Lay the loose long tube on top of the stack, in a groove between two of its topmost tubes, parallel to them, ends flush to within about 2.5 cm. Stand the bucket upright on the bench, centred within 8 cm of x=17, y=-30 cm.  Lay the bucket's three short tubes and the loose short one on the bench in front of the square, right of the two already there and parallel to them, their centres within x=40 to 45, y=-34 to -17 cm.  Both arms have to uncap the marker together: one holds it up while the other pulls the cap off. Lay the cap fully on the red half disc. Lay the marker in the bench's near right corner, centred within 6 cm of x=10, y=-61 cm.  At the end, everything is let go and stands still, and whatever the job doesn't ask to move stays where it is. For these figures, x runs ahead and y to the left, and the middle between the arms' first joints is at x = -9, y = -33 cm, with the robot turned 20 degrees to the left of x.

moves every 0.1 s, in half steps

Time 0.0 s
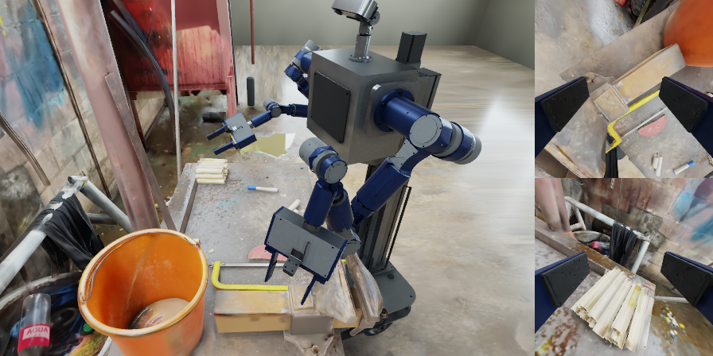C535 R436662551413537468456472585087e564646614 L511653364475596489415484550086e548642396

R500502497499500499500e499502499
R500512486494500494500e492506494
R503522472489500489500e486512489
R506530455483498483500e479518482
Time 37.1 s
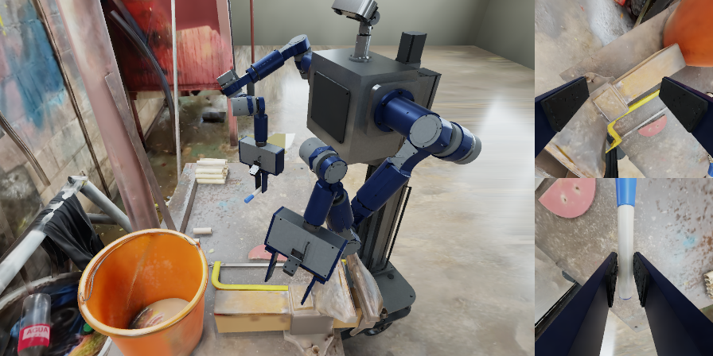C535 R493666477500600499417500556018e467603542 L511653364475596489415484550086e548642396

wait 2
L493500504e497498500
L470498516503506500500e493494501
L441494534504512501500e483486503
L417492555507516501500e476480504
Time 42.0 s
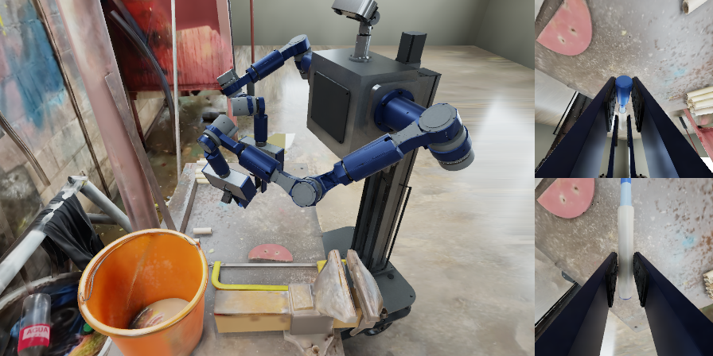C535 R492666477499600500417500556018e467603542 L479666458524591535417500556017e524612403

L508482480
L520464466
L514478477
L503494494
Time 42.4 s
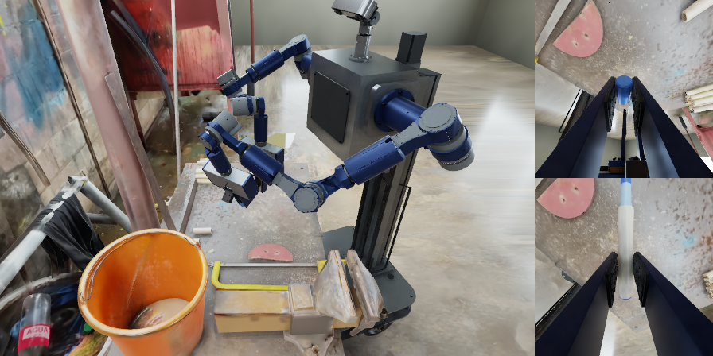C535 R492666477499600500417500556018e467603542 L481661453523591535417500556017e525613400

hold
hold
R496506507e497502506
R483524523500502508490e490504521
R469544545500504517490e483504540
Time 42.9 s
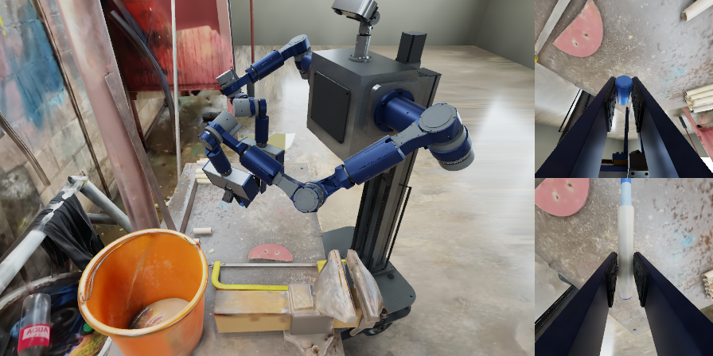C535 R491669480495600499417497556018e466603545 L481661453523591535417500556017e525613400

R462562569499502521490e476506561
R463574593500500523490e473506578
R476578617500498520490e473504589
R497578639500496514490e474500602
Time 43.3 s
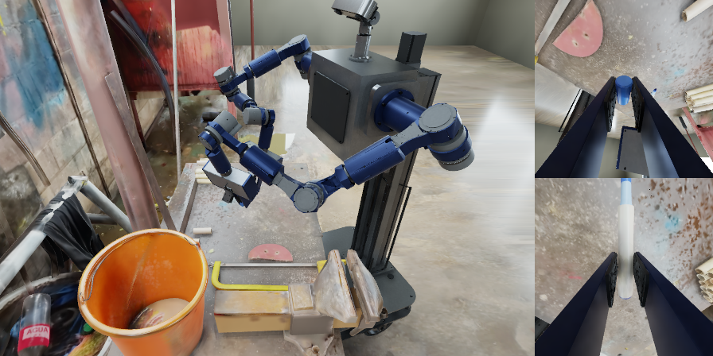C535 R485685502480598498419485556018e460604562 L481661453523591535417500556016e525613400

R524572654500496506490e482496606
R552562668500494497490e487490609
R580544671501496487490e493486606
R597524663503498480490e500484599
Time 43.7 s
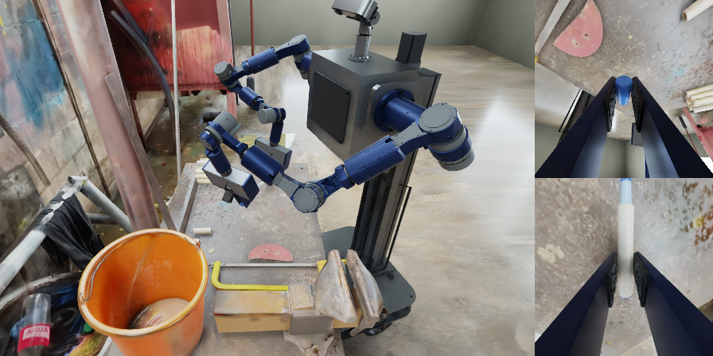C535 R498697537485599498416488554018e458602583 L481661453523591535417500556016e525613400

R603506646501500479490e506484585
R600490620501504479490e507484569
R579484585501504482490e507488550
R548488548501502487490e504492530
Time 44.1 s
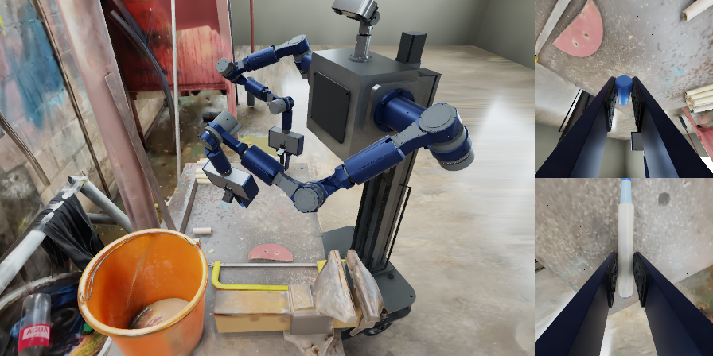C535 R517695560500600499417500555018e459599597 L481661453523591535417500556016e525613400

R514496517e501498510
hold
hold
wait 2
R500510500
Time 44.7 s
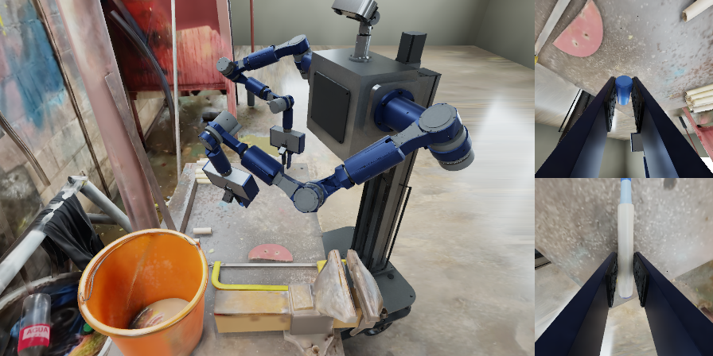C535 R518695561501600499417501556018e459599598 L481661453523591535417500556016e525613400

R500522500
R501526501
R501524499
R501520499
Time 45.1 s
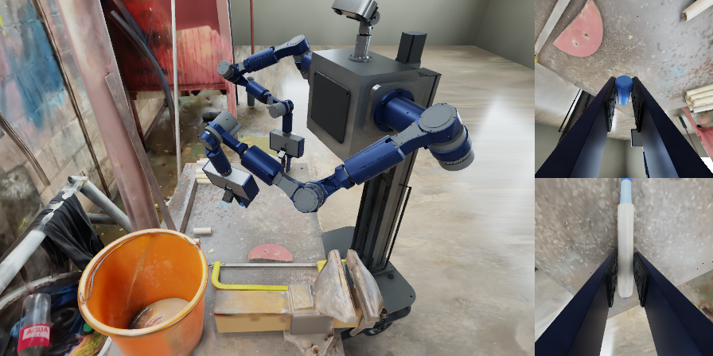C535 R518700561501600500417501556018e460601599 L481661453523591535417500556016e525613400

R500516500
R500508500500500500515
R500502500500500500515
R500500500500500500507
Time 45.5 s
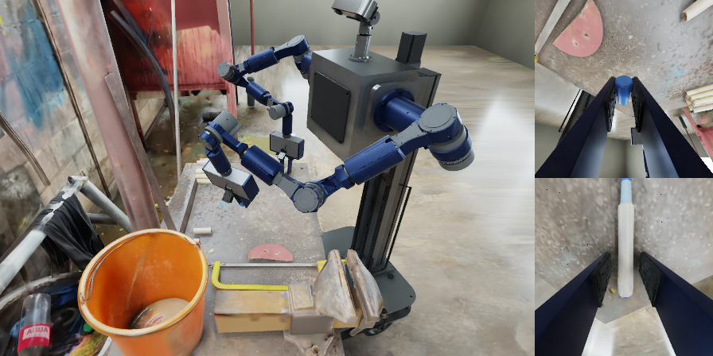C535 R518702562501600500417501556033e460602599 L481661453523591535417500556016e525613400

hold
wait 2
R494458494500502500500
R487414490500504500500
R475404480500508500512
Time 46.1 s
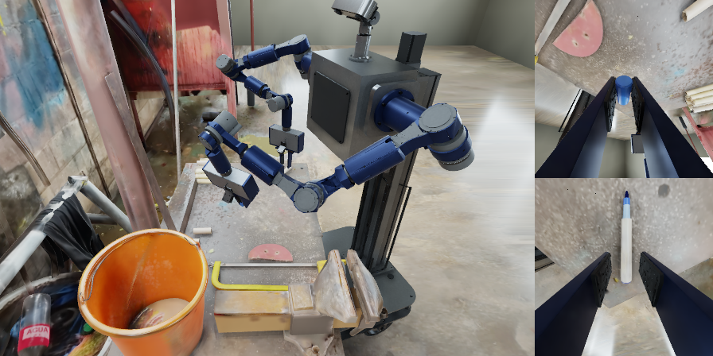C535 R517690560502600500418502558037e458595599 L481661453523591535417500556016e525613400

R466408475501512501512
R465408473500512503511
R463406472499512501508
R463408472500512500511e508400520
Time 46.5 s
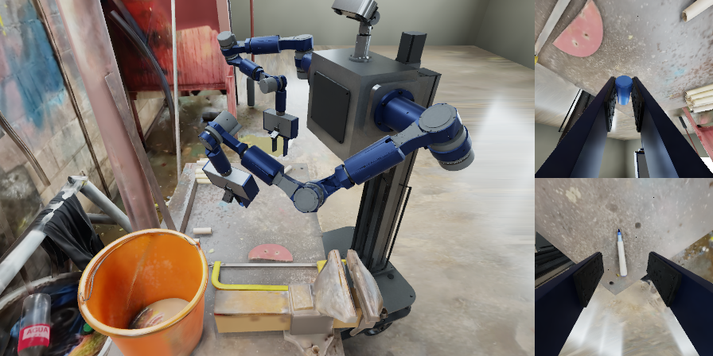C535 R509670554501600500424500565055e458577601 L481661453523591535417500556016e525613400

R463408472500514500509e514404520
R463406472499514501511
R463406472499512501509
R465406473500512500511
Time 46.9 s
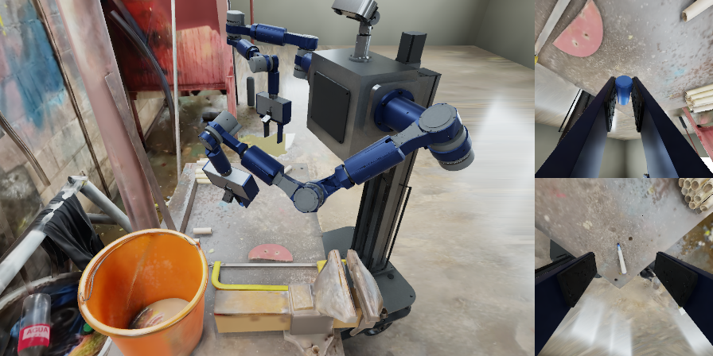C535 R502650548501600500430500572072e461560605 L481661453523591535417500556016e525613400

R466406472500514500509
R466408472500512500511
R465408470499512501508
R482448484499508501500
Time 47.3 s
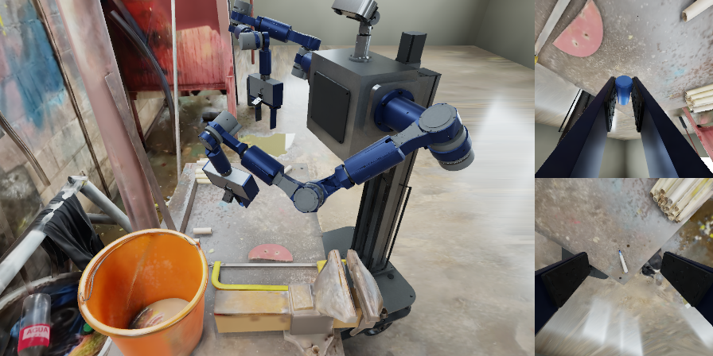C535 R494632543500600500437500578085e465552607 L481661453523591535417500556016e525613400

R497488497
hold
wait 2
L507516493500506500490e504508496
L524554476499518501490e516530484
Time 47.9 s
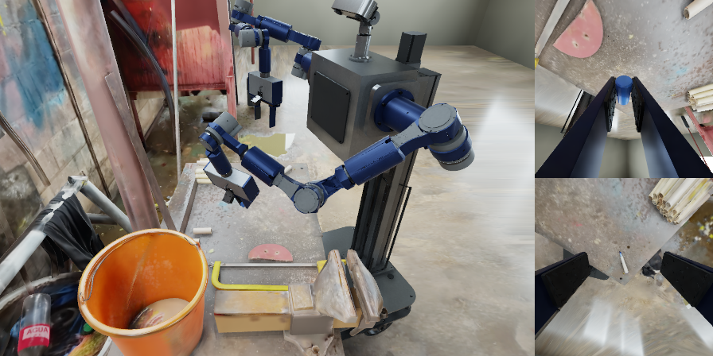C535 R494631542500600500437500578085e465551607 L481662453524591535419499558016e525613400

L547592456499532501490e530552473
L569616445500544500490e542564466
L582620443499546499490e547564465
L581602453500540497490e544554470
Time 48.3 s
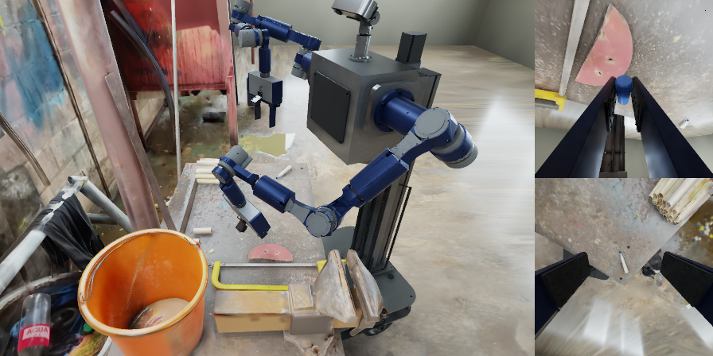C535 R494631542500600500437500578085e465551607 L497687441533591524443499582016e533626393

L554562472501524496490e530534484
L521524490500508497490e511512494
L504504499
hold
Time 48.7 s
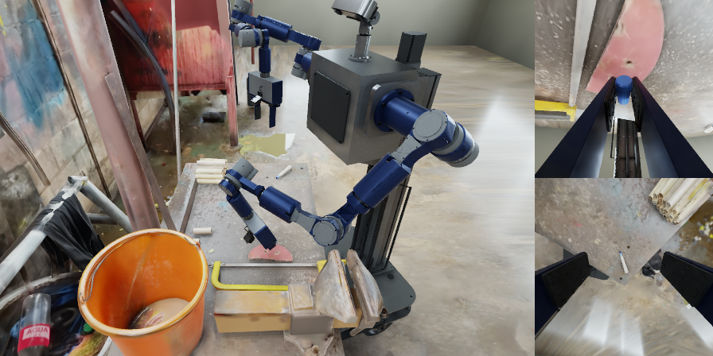C535 R494631542500600500437500578085e465551607 L502694438537591521449500586016e537630390

hold
hold
L499510499
L500518500
L500520500
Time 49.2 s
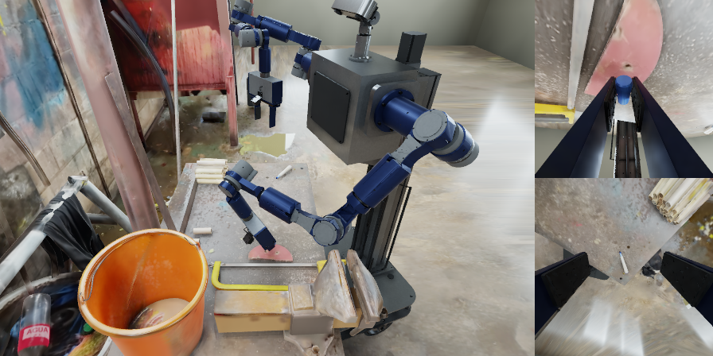C535 R494631542500600500437500578085e465551607 L501695438536591522449500586016e537631391

L500520500
L500516500e507512513
L500514500e507512516
L501508501500500500514
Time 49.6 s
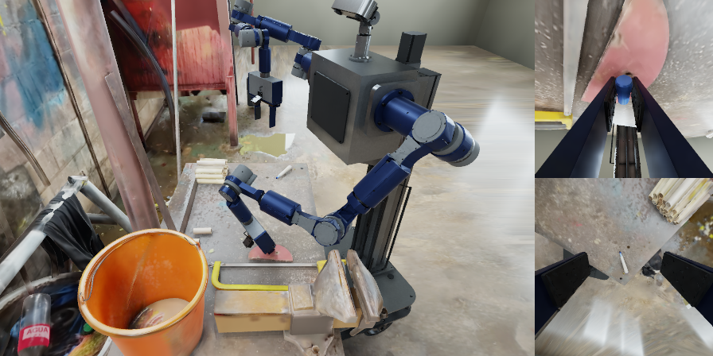C535 R494631542500600500437500578085e465551607 L501699438536591522449500586020e538632392

L500502500500500500513
L500500500500500500505
hold
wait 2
L494462480497494503500
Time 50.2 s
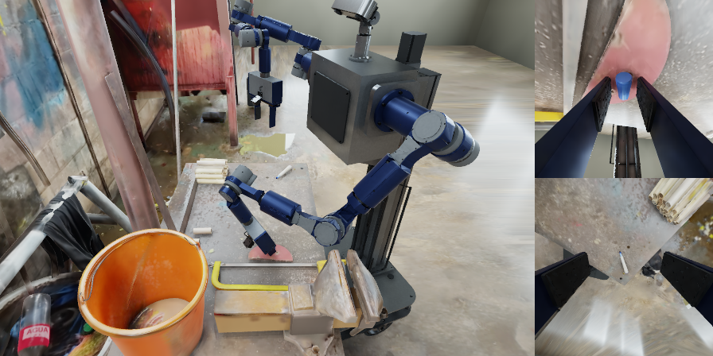C535 R494631542500600500437500578085e465551607 L501697438536591522448500585030e538632391

L489422460497490506500
L479424436494486508500
L475440418493480510500
L475442412494478511500
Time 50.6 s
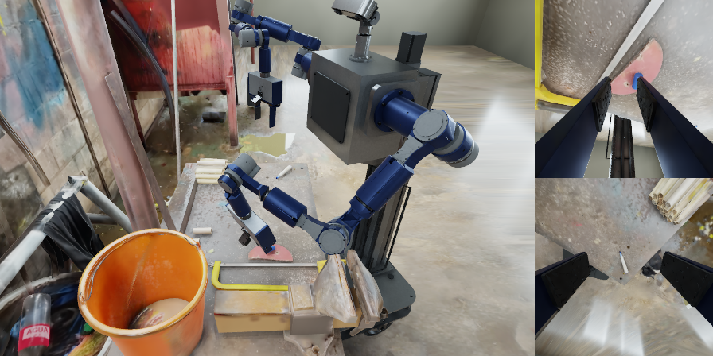C535 R494631542500600500437500578085e465551607 L497683424527594522438499578030e539629382

L476442411492478511500
L475440412492478511504
L475440412492478511500
L475442412492478511500
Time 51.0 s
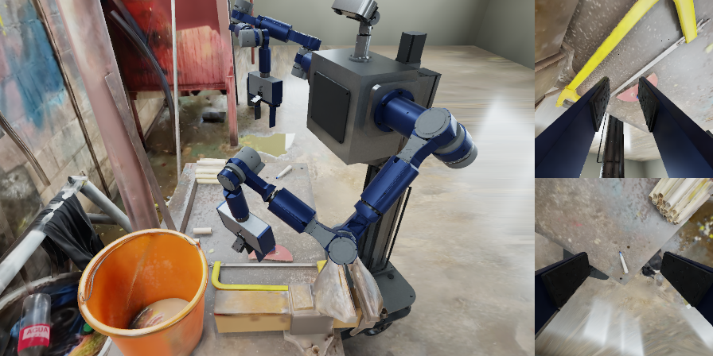C535 R494631542500600500437500578085e465551607 L491670405515597520426498567033e541624371

L475440412493478510500
L475440412493478510500
L475440412492478511500
L473440411492478511506
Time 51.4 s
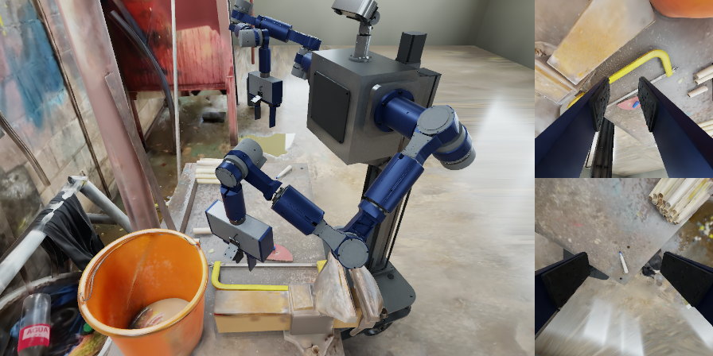C535 R494631542500600500437500578085e465551607 L486657386504599516416495554035e541617363

L472440412492478511506
L468438417492478511507
L459438419493478510506
L448440425493480510511
